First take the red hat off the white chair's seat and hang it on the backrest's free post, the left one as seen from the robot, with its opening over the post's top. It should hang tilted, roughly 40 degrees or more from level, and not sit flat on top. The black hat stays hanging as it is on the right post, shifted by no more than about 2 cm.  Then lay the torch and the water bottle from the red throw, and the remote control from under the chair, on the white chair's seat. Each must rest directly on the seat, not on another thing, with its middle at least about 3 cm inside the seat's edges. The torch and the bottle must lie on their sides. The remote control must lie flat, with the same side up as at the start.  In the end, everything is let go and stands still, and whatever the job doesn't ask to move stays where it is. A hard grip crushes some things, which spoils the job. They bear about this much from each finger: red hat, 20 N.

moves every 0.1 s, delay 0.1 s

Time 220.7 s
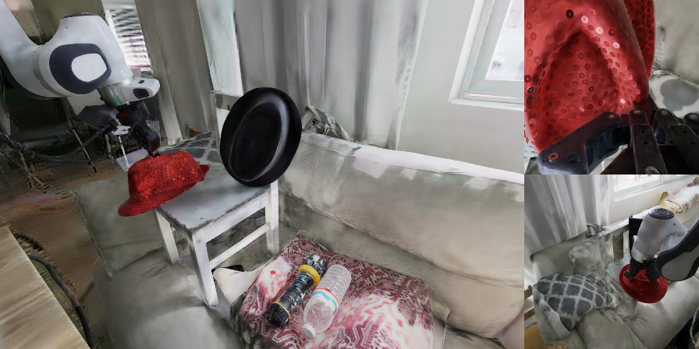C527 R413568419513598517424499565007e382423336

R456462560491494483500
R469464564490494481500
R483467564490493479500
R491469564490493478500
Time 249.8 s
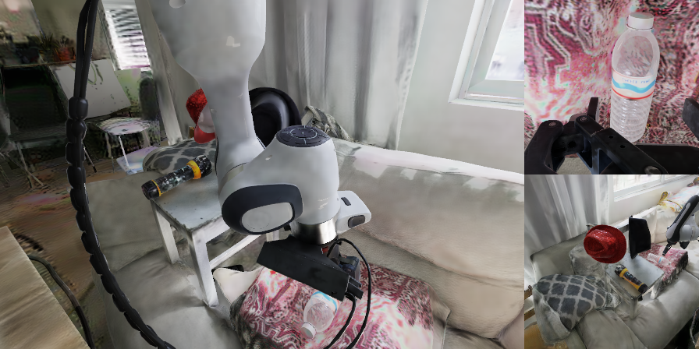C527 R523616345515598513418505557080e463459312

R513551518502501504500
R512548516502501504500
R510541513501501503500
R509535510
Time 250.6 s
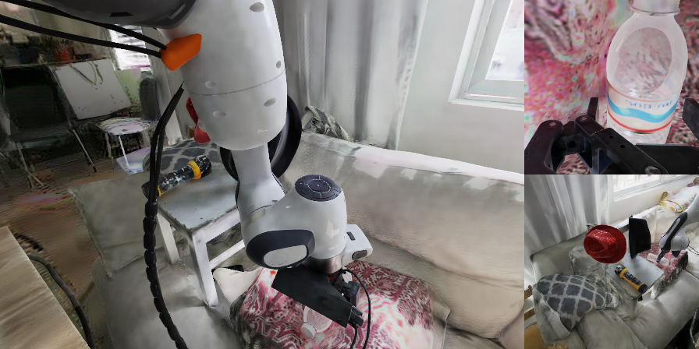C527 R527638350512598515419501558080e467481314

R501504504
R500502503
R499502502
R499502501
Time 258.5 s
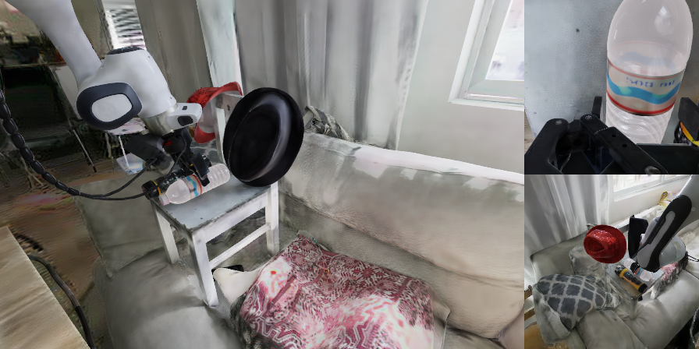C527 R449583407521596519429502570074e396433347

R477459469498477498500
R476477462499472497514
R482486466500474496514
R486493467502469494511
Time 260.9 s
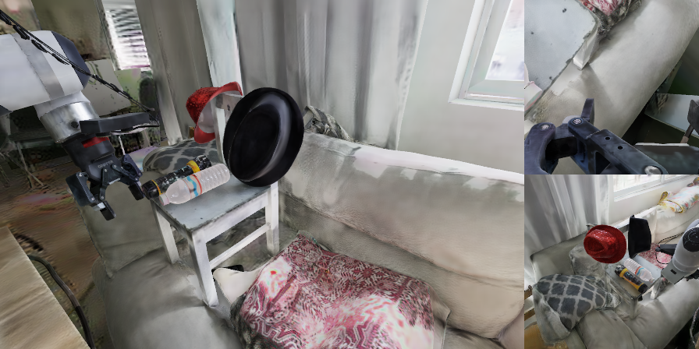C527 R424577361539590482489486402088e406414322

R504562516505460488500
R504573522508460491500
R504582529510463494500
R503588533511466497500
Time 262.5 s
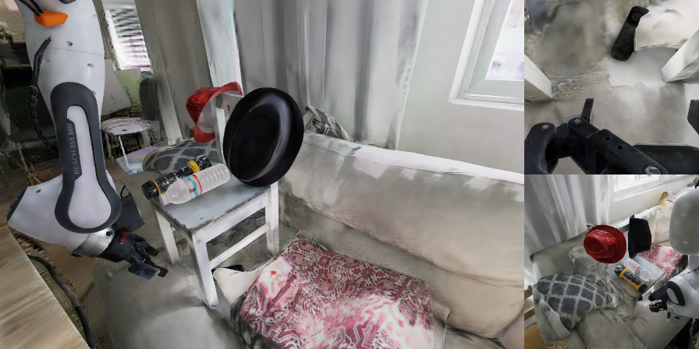C527 R423632379551580531555498417088e412465360

R503498504503501499500
R502498503
R502499501
hold
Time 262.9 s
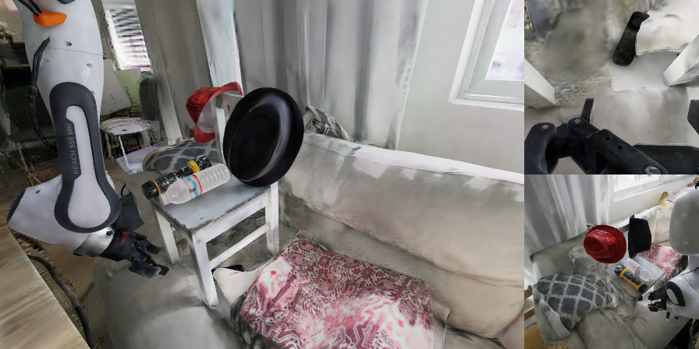C527 R423631380552579533554500416088e411465360

R502500499
R502500499
hold
hold
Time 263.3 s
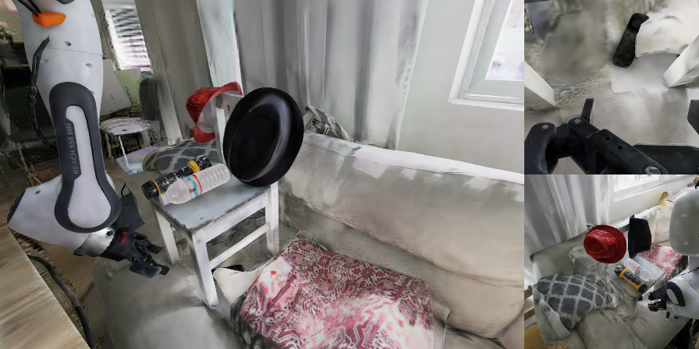C527 R424631380552579533554500416088e411465361

hold
hold
hold
R499506500498499500472
R499513500495499499472
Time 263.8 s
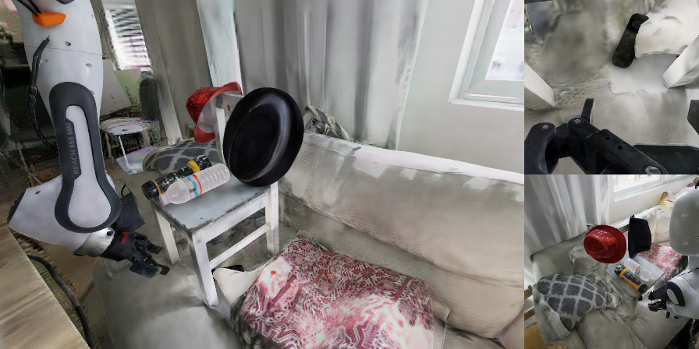C527 R424631380552579533554499416086e411465361

R501524501493498497475
R504533503490498495485
R511539506493499494494
R516541509496500493500
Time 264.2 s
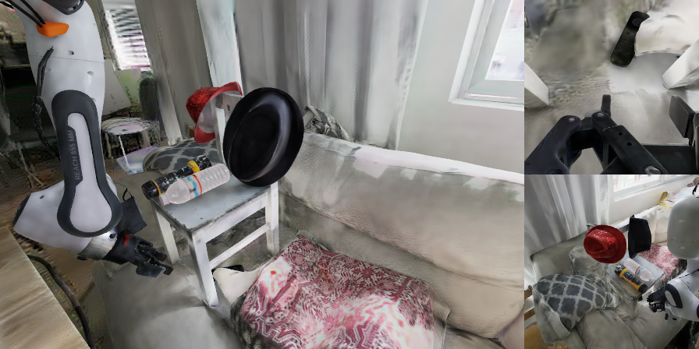C527 R425635380554578531556494417059e410470362

R522538512501501493500
R527534513505502492500
R528529514507502492500
R526527514509502492500
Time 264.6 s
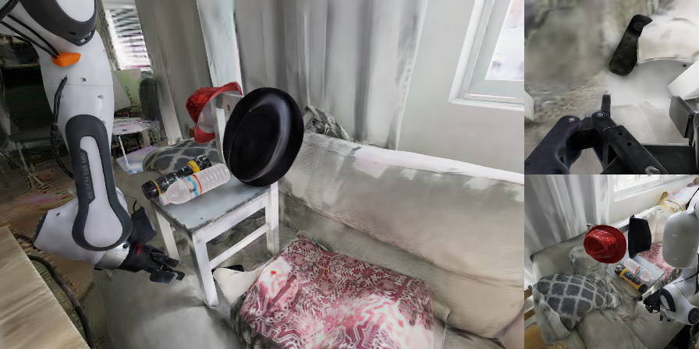C527 R431644384560573532555492417059e409480363

R523526515509501493500
R521526515509501493500
R521527516508501493500
R522528517508501493500
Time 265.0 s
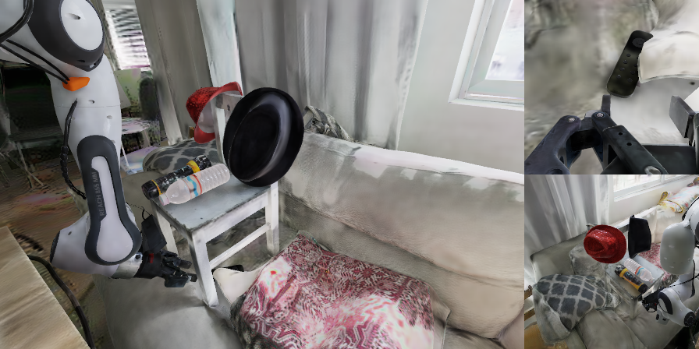C527 R439650388566565538553495415059e409490363

R522527517507504495500
R521526516506506497500
R517520513505509500500
R514515509503511502500
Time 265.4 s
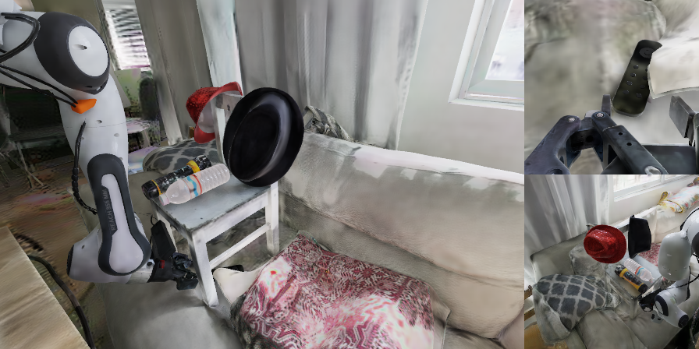C527 R445656393569559541552499414059e408499362

R512511504501512503500
R509510501500512504500
R506510499499512505500
R504510498498512505500
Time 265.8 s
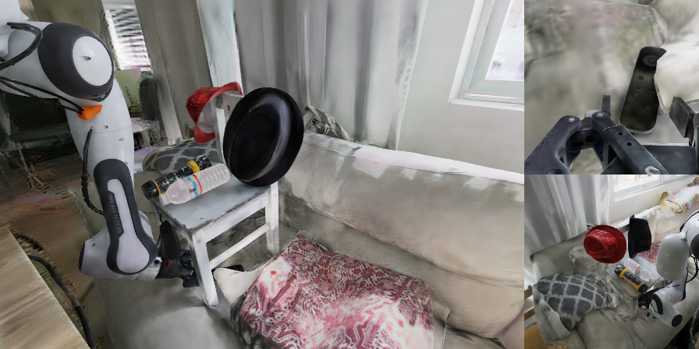C527 R448658397572558538545503411059e410502361

R503511497498511504500
R503512497497510504500
R503513496496509503500
R504514496496508502500
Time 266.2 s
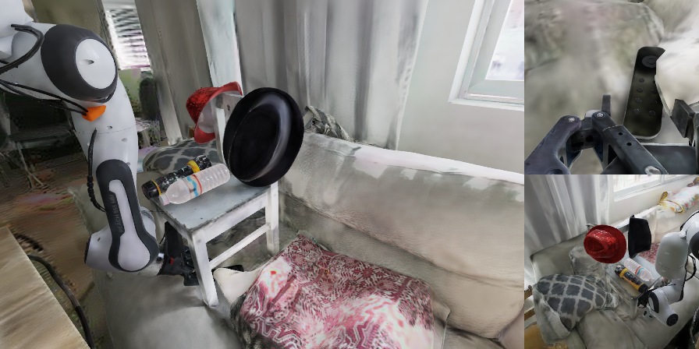C527 R450658398573560533538505408059e411503361

R504514496495507501500
R503515495495506501500
R501513495496505502500
R500511494496504502500
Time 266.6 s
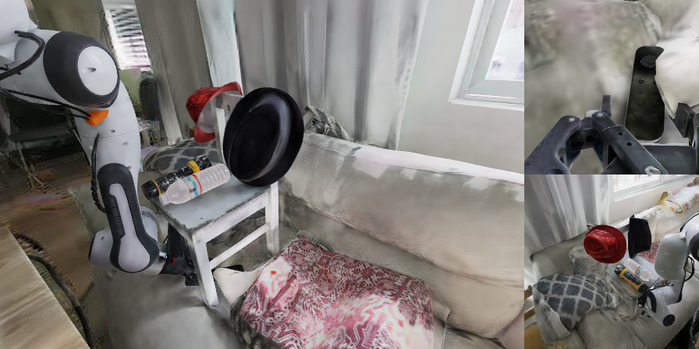C527 R451660398574560530535504406059e412505360

R500509494496504502500
R500508494496504502500
R500507494496504502500
R499507494496504502500
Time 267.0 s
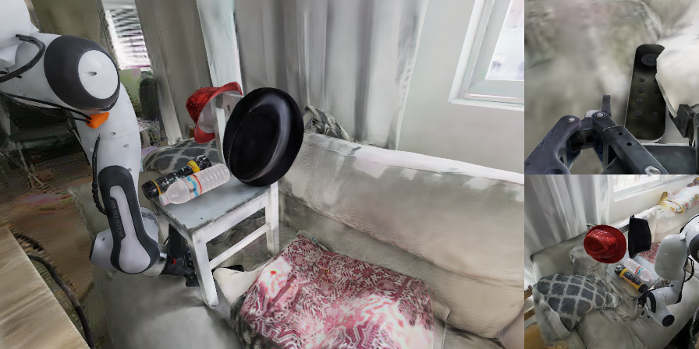C527 R451661398575560530534504406059e412506360

R499506495497503502500
R500505496498502502500
R500503498
Re496500501
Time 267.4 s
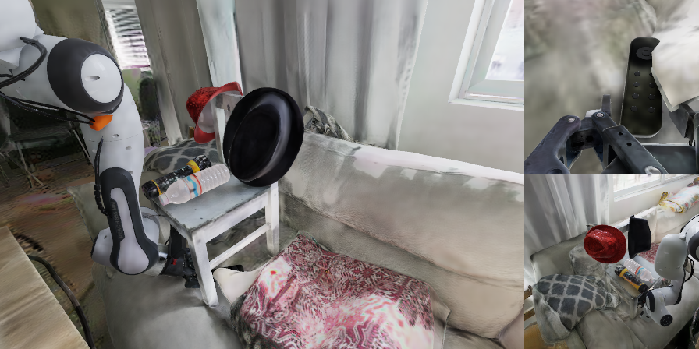C527 R451663397574562526531502405059e414506359

hold
hold
R500498501
R500498501
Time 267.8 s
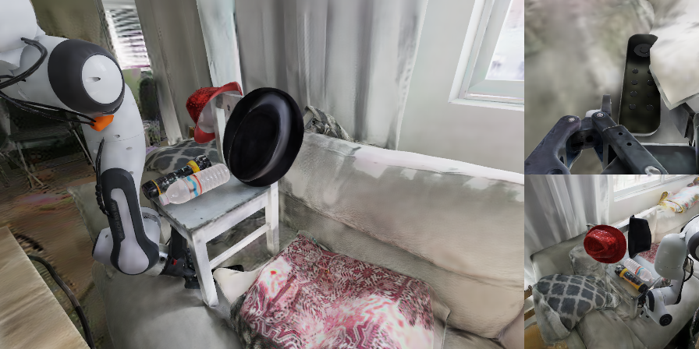C527 R451663396574563524530501405059e414507359

R501498501
R501498500
hold
hold
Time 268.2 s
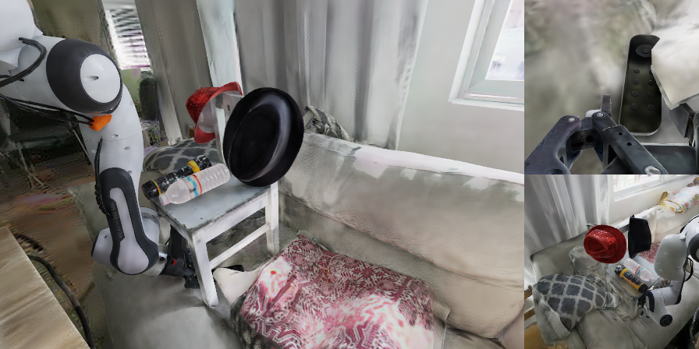C527 R451663397574562525532501405059e413507359

hold
hold
hold
hold
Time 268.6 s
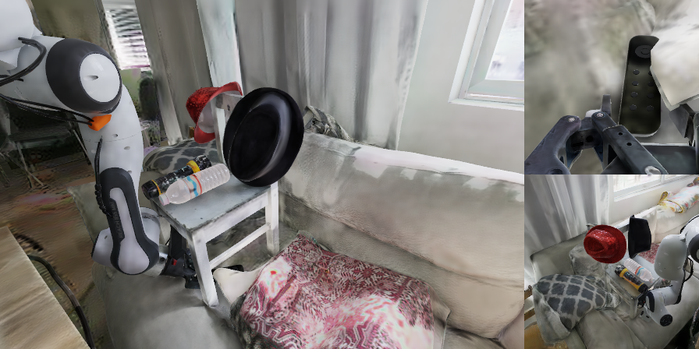C527 R451663397574562525531501405059e413507359

hold
R500499501500500500460
R500499501500500500460
R500499501500500500460
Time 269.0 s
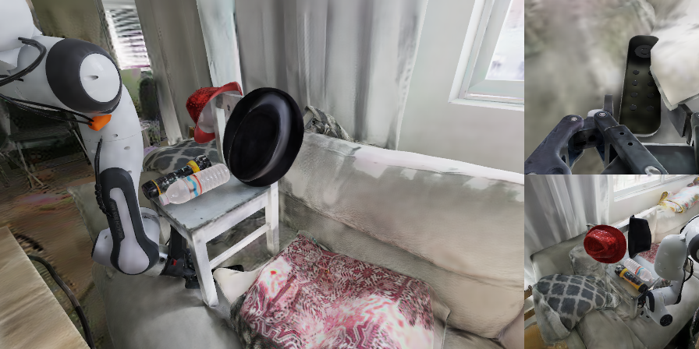C527 R451663397574562525531502405051e413507359

R500499501500500500460
R500499500500500500461
R500499500500500500462
R500500500500500500462
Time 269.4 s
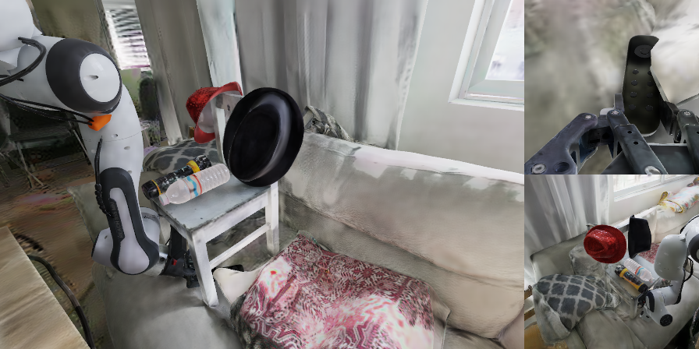C527 R451663397574562525531502405038e413506360

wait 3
R496495496
R491491492500499499490
R488489487499496498490
R486487484499494497490
R489486485498491496490
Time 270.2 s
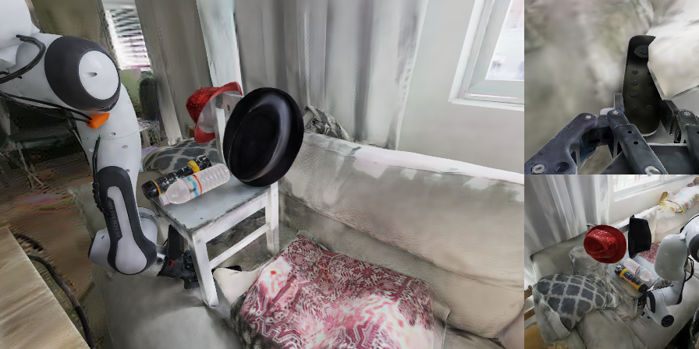C527 R449662395574563526532501405038e412505360

R493486488499489496490
R495486490498488496490
R497486491498488496490
R494484492498488497490
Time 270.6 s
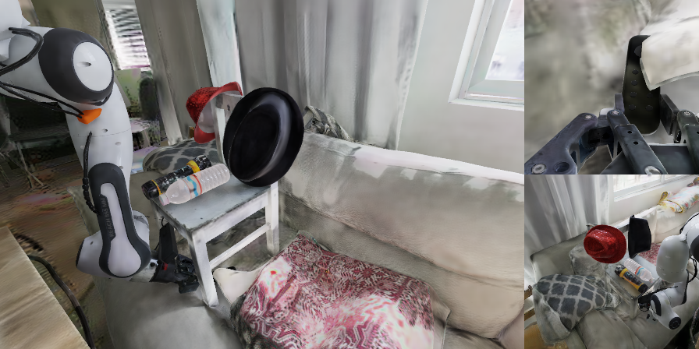C527 R446661391573562530540497409038e409503361

R492483493497488498490
R487480493496489499490
R484477493495489501490
R480474492494490502490
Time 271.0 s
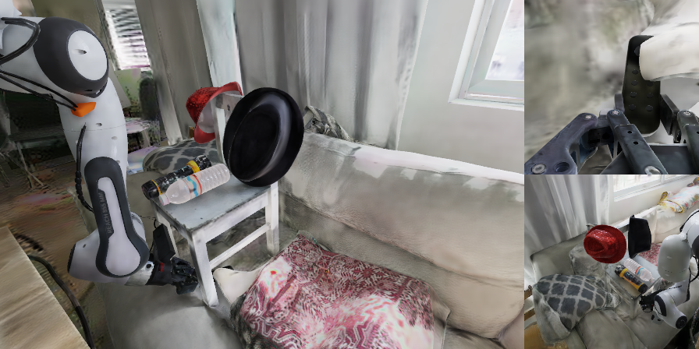C527 R444658388570563534549493413038e407499363

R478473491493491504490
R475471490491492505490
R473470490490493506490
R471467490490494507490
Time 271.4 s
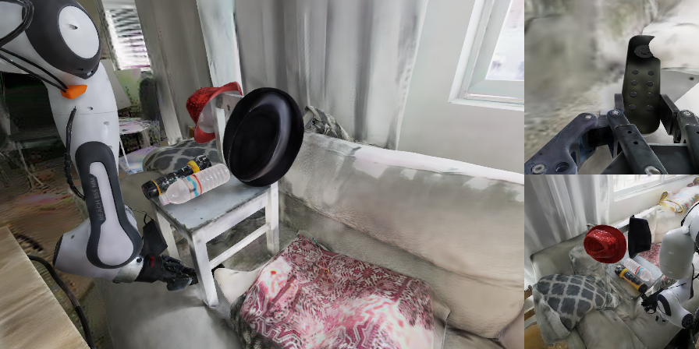C527 R437652385564569534555489417038e405490364

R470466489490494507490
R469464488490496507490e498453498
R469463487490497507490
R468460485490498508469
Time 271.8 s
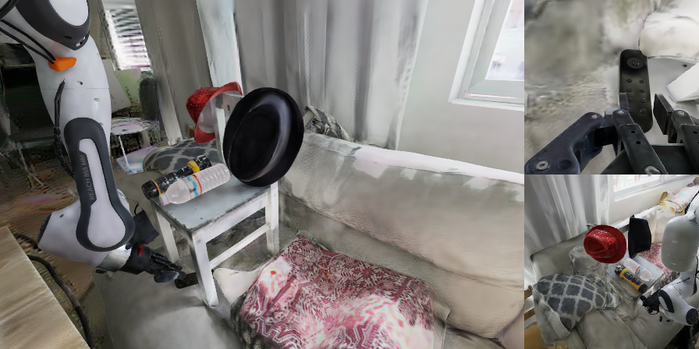C527 R430645383558576530558487419025e405480364

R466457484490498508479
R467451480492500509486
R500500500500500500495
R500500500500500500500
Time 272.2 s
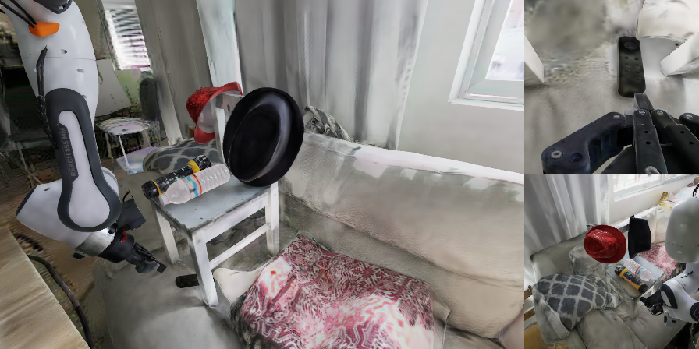C527 R421635379551583523558486420000e404468363

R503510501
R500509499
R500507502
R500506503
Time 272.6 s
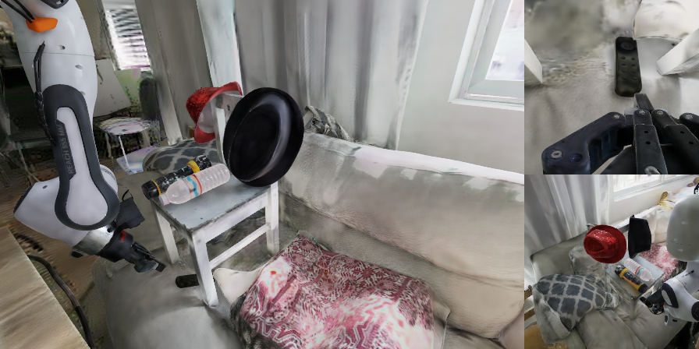C527 R421635378552583523558486420000e404467362

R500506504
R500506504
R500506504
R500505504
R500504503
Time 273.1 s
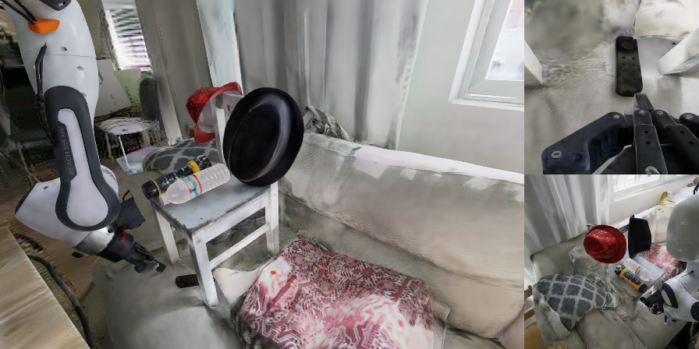C527 R421635378551583522557486419000e405468363

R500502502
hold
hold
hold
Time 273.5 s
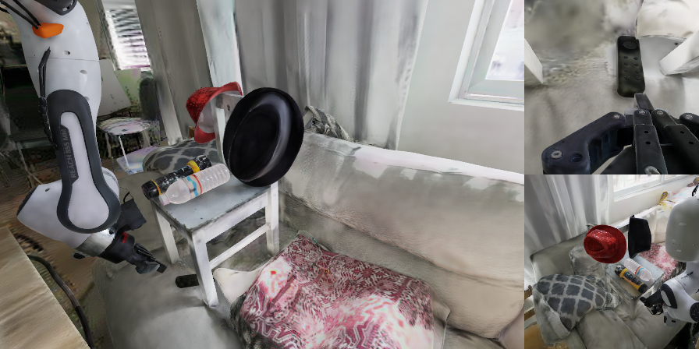C527 R421637379552583523558486420000e406469363

hold
hold
R504504502502501499540
R508509504503501499540
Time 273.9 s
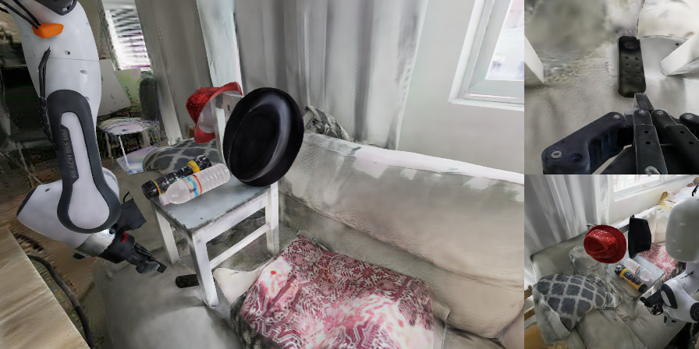C527 R421637379552582523558486420001e406469363

R513517506505503498540
R517524507506504498540
R520531508507505498540
R522536509508505498532
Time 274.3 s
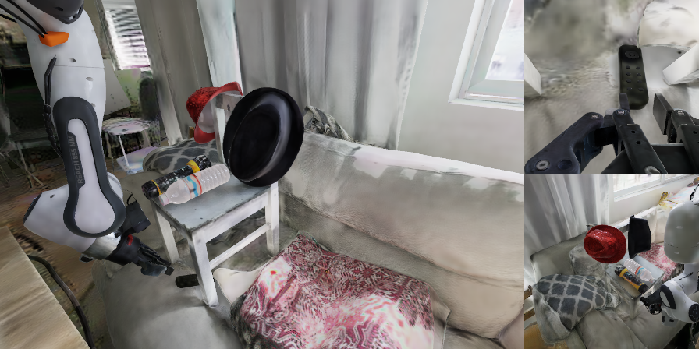C527 R425640381554580526558487419034e407473363

R522537508507505498523
R520536507507504498514
R517532506505504498505
R514529505504503499500
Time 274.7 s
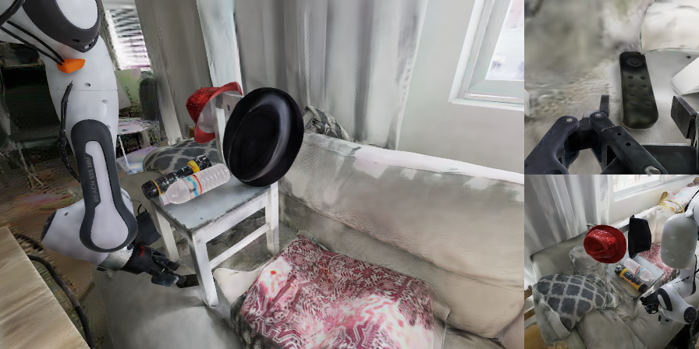C527 R431650384557577529554491416062e410484363

R510523504503502500500
R508519503503502500500
R507512501
R505508500
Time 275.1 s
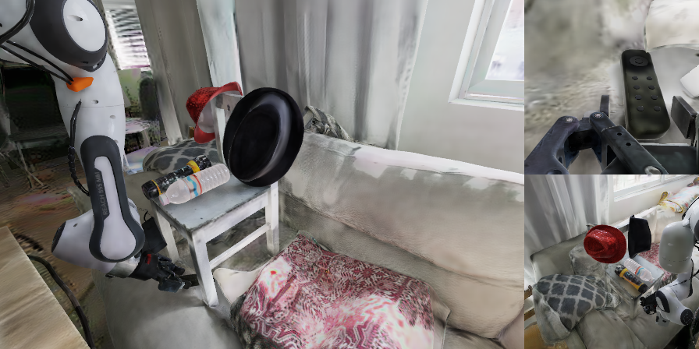C527 R433655385558576530553492416062e410490363

R504504500
R503503499
R503503498
R503503498
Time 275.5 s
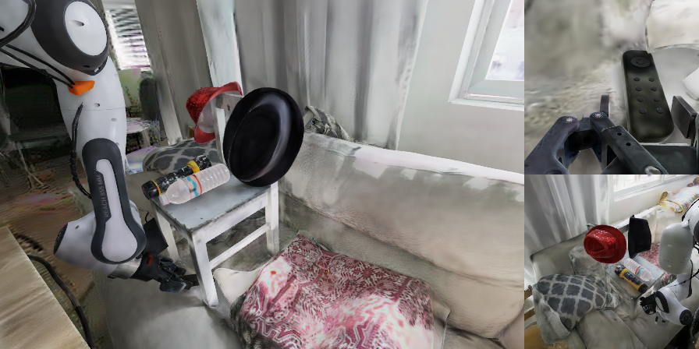C527 R433656385558575530553493416062e410491363

R502503498
R501502498
R499502499
R498502499
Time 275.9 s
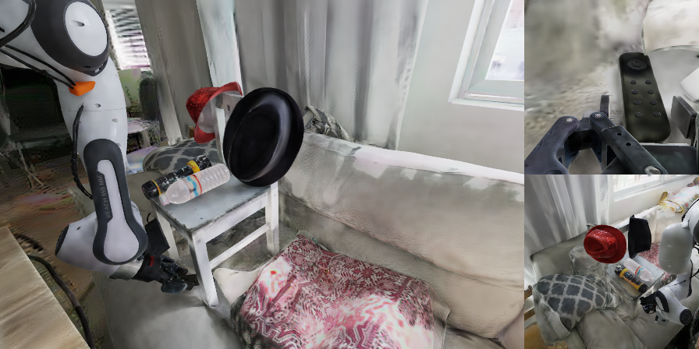C527 R435656385559575530552494415062e410491363

R497502499
R497502499
R497502499
R497502499
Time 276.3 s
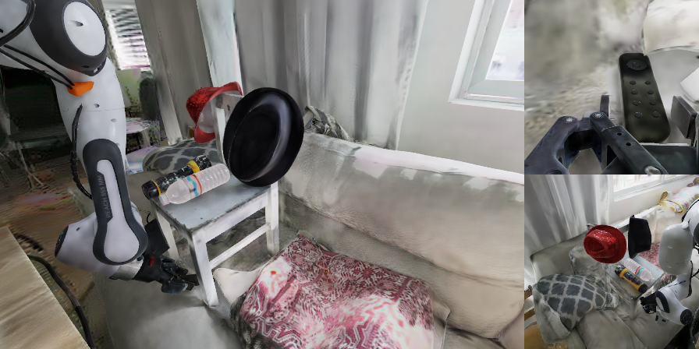C527 R435656385559575531552494415062e409491363

R497502499
R497502499
R497502499499500501460
R497502499499500501460
R496501499499500501460
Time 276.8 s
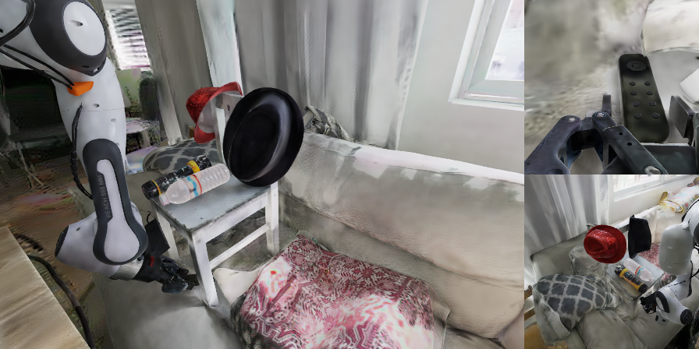C527 R435656385559575531552493415054e409491363

R495502499499500502460
R495501499499500501460
R495501499499500501462
R495501499499500501462
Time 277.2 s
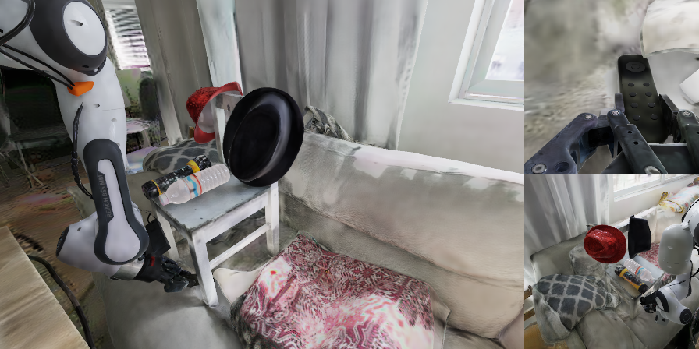C527 R435656385559575531552493415038e409491363

R495501499499500501462
R495501499
R495501499
R495501499
R495501499
R495501499
R495501499
R490497496
R485493493
R476486491498500501490
R468478489497500501490
R460473491493502500490
R455469493490503500490
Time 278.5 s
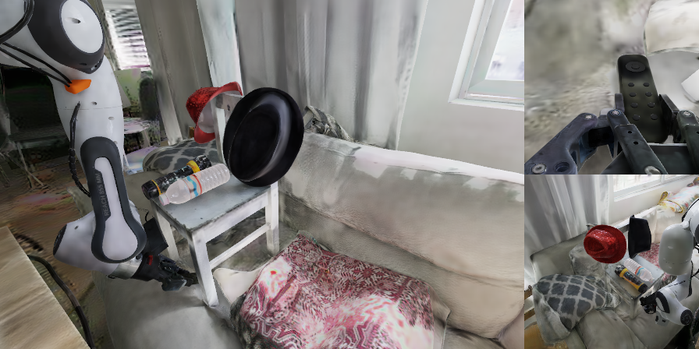C527 R433654385559575530552493415038e408489364

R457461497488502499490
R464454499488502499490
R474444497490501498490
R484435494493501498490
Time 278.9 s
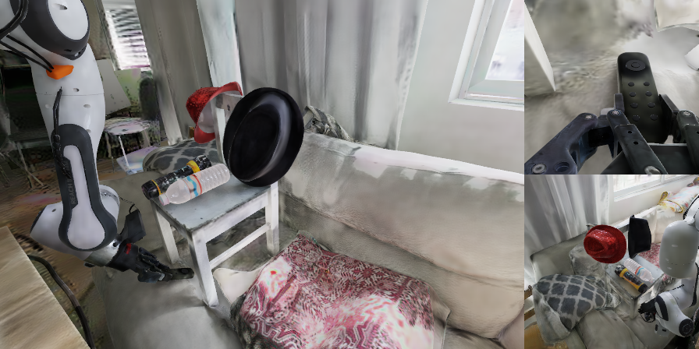C527 R418648386558578522550486415038e402482365

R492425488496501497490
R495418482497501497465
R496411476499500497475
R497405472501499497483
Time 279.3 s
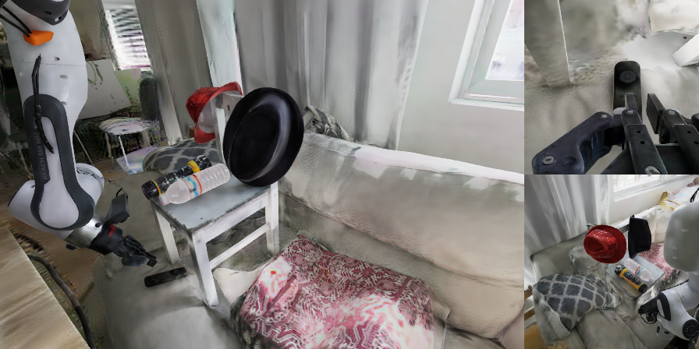C527 R411634385558580519550484415013e400469363

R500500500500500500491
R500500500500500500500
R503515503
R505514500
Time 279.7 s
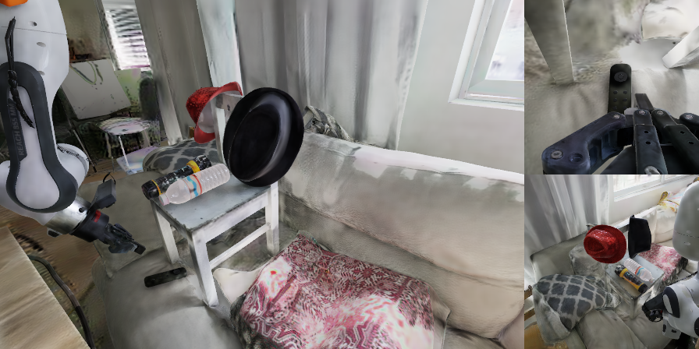C527 R408624383556580520551486415000e399458361

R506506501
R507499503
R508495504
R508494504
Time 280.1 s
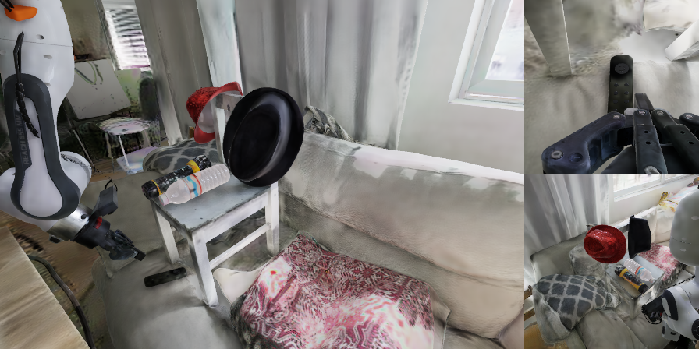C527 R407628382556581519551485415000e400462362

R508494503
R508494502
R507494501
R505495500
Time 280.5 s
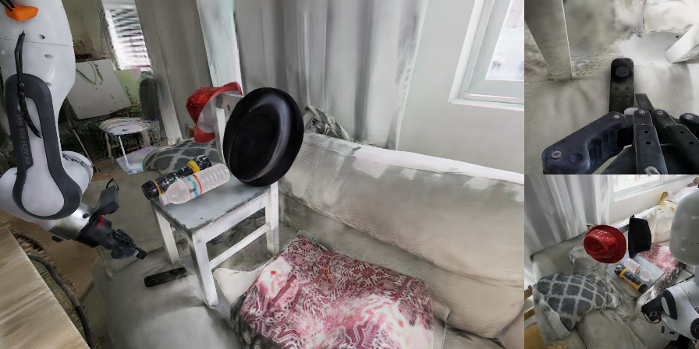C527 R408628383556581519550485415000e400462362

R503495500
R501496499
R500497498
R500497497
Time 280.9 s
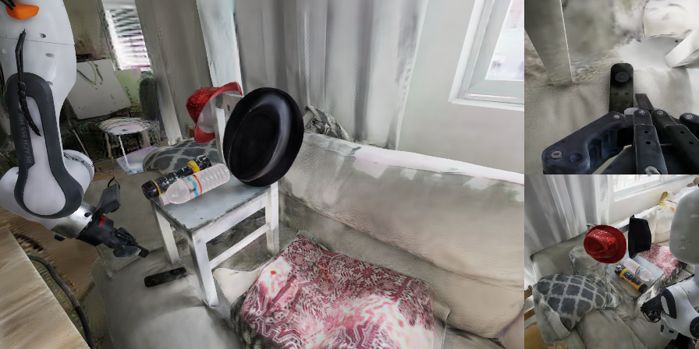C527 R410627384557580520550485415000e400462362

R499498497
R499499498
hold
hold
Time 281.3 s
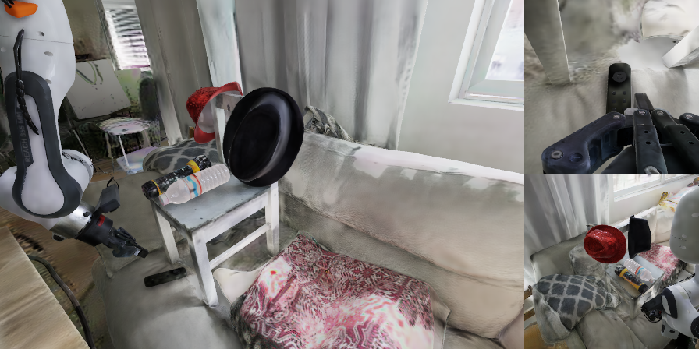C527 R410626383557580519550485415000e400461361

hold
R501507502500500500540
R503515504500501501540
R506525506500501501540
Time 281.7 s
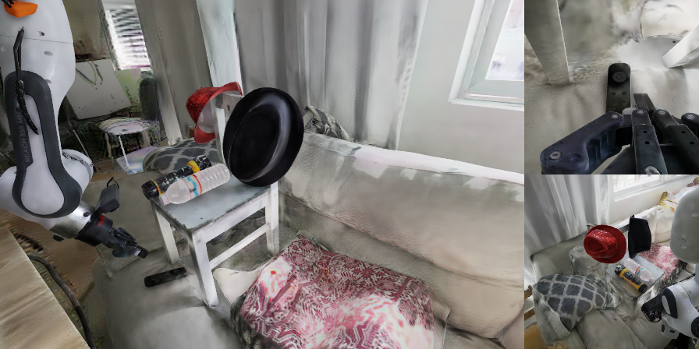C527 R410626383557580519550485415012e401462362

R509536508500502502540
R511548508500503502539
R512557508500503503530
R510559506500503503521
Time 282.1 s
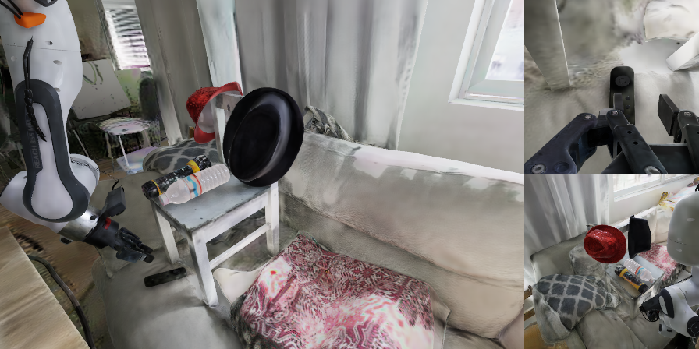C527 R412631385557579520550485415043e402466363

R509558505500503504512
R506553504500502504500
R504547503500502504500
R502539502500502504500
